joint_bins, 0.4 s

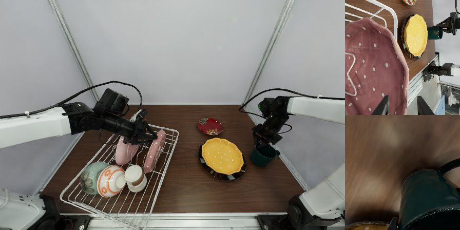R joints -2 95 68 -62 -1 57, 294 -412 81, 2 1 -100, -86 -51 -2, 15. L joints -42 81 64 -29 30 -46, 232 85 204, 11 -77 -63, -18 -64 75, 32. Camera -87 6 582, 77 0 -63, 0 -100 0

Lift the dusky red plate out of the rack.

128 124 139 113 128 128 94 125 134 128 135 127 126 87
